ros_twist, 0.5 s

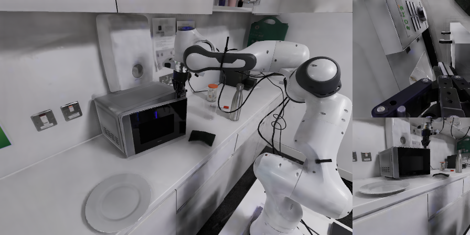R 602 -90 252, 21 -8 -97, -93 30 -22, 0. Camera 17 523 626, 60 -62 -51, -72 -70 0

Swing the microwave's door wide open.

twist: {linear: {x: -0.119, y: 0.057, z: 0.001}, angular: {x: 0.00, y: 0.00, z: 0.00}}
gripper: {position: 0.000}
